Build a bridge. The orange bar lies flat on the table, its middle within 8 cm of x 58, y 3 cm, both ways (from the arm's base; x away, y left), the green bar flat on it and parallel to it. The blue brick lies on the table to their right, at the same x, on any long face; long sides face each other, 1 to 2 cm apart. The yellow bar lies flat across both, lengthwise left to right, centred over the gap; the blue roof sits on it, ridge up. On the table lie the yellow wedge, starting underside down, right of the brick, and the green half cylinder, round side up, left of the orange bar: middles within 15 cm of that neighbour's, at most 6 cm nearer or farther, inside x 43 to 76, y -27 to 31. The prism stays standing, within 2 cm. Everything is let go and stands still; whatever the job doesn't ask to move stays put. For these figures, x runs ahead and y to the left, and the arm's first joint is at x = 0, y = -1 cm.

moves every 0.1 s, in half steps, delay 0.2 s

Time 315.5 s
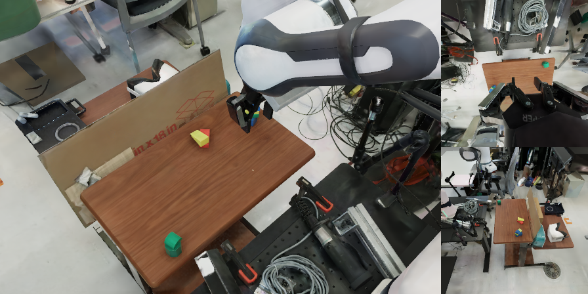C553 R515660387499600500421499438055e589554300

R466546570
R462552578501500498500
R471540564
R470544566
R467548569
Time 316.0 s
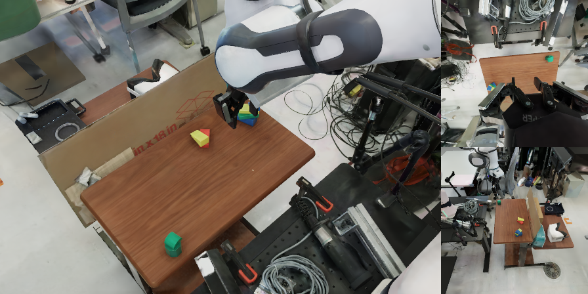C553 R509669396499600500421499439055e579554311

R462554575
R472544563
R471550564
R468554567
R463560573
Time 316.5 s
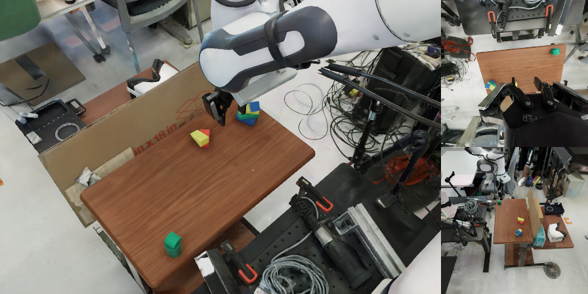C553 R503678405500600500420500439055e570557322

R472546560
R471552561498500499500
R467556563
R463562571
R469550557
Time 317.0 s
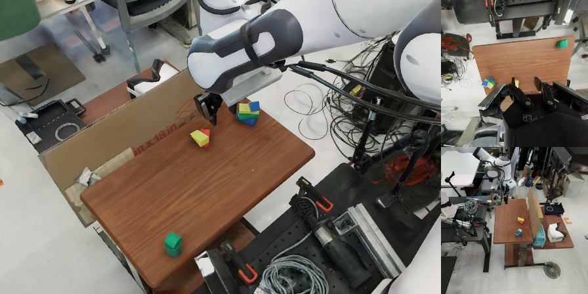C553 R498687414500600500420500440055e562562332

R468556559
R466562560
R463568565
R470554553
R470562553
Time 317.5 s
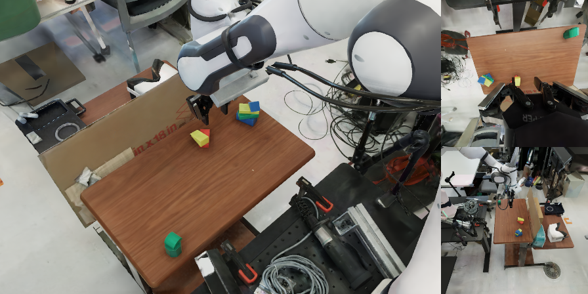C553 R493697423501600500420500440055e555570342

R469566554500500500500
R465574559
R471558548
R471566548
R473566545
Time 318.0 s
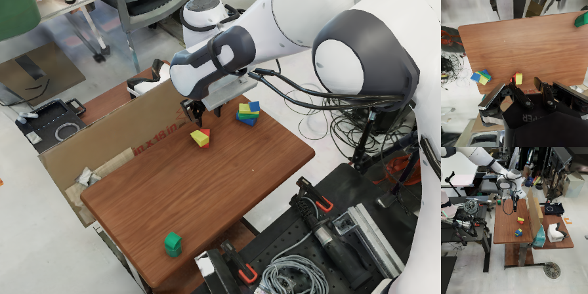C553 R489709430501600500420501440055e549579350

R475566544
R477562541
R482546535
R486540527500502503500
R488532521
